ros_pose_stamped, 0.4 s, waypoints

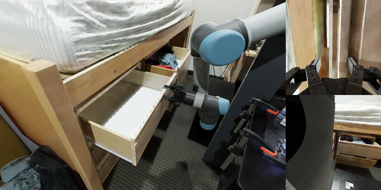R 382 338 -453, 98 20 -4, -4 -2 -100, 56. Camera 105 899 -18, 49 -63 -60, -78 -62 2
pose: {position: {x: 0.3825, y: 0.3382, z: -0.4530}, orientation: {x: -0.563, y: 0.453, z: -0.440, w: 0.533}}
gripper: {position: 0.0560}

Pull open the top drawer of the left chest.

pose: {position: {x: 0.3687, y: 0.3360, z: -0.4529}, orientation: {x: -0.559, y: 0.454, z: -0.439, w: 0.538}}
gripper: {position: 0.0850}
